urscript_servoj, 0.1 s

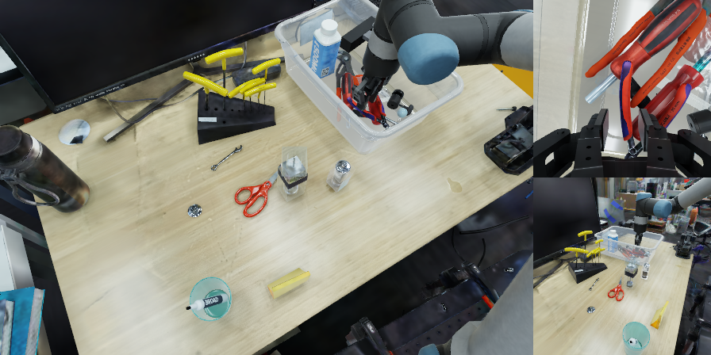R joints -214 -68 104 -126 -90 -36, 551 -209 84, -1 0 -100, 4 -100 0, 28. Camera 292 305 715, 35 -29 -89, -64 -77 -1
servoj([-3.7326, -1.1797, 1.8234, -2.2076, -1.5734, -0.6314])
rq_move(170)

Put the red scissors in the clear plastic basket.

servoj([-3.7093, -1.2703, 1.7693, -2.0685, -1.5732, -0.6204])
